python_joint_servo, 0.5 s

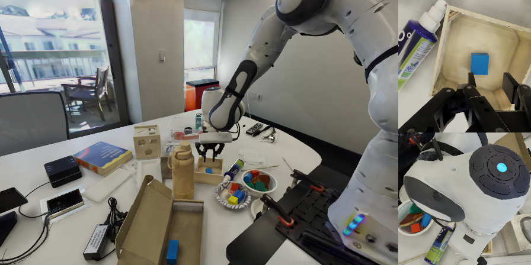R joints -16 46 12 -116 -27 159 53, 564 -8 93, -1 0 -100, 58 82 0, 39. Camera 22 541 631, 67 -59 -46, -65 -76 2
arm.servo_j([-0.279, 0.801, 0.212, -2.027, -0.480, 2.781, 0.922])
arm.gripper.move(0.039)

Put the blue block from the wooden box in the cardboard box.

arm.servo_j([-0.235, 0.949, 0.158, -1.919, -0.494, 2.835, 0.958])
arm.gripper.move(0.040)
